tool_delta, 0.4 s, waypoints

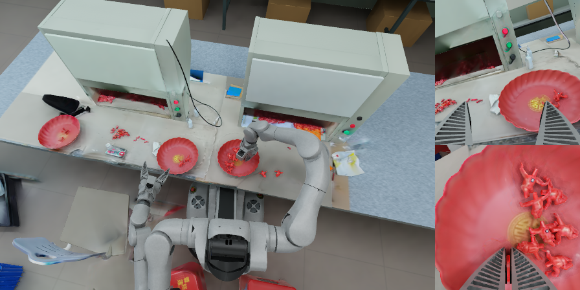R 175 1299 611, 0 100 1, -79 -1 62, 6. L -321 1174 505, 4 38 92, 94 30 -17, 119. Camera 1321, 0 88 48, 100 0 0

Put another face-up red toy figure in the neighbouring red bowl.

R499501446500500500497 L500500500
